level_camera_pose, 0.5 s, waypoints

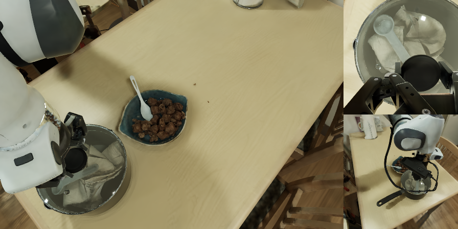R -203 462 128, -1 100 1, 33 0 94, 56. Camera 599, 1 89 46, 100 -1 0
R449615282499600501533500594056

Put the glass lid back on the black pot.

R449616281500600500532500595015
